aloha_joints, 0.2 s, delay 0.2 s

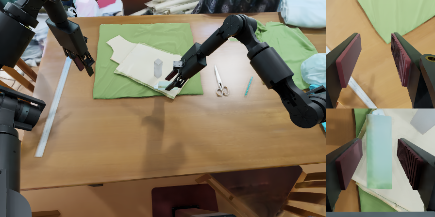R joints -31 108 114 -47 10 83 -65, 541 128 49, 4 47 -88, 100 -7 1, 44. L joints 27 53 -66 -70 -61 113 -3, 559 459 142, 1 1 -100, -56 -83 -2, 38. Camera 74 215 755, 44 -7 -90, -7 -100 4
[0.477, 0.920, -1.145, -1.221, -1.073, 1.964, -0.059, 0.44, -0.539, 1.889, 1.994, -0.820, 0.181, 1.445, -1.133, 0.51]

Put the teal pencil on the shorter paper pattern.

[0.477, 0.920, -1.145, -1.221, -1.073, 1.964, -0.059, 0.47, -0.507, 1.842, 1.908, -0.831, 0.267, 1.494, -1.069, 0.66]
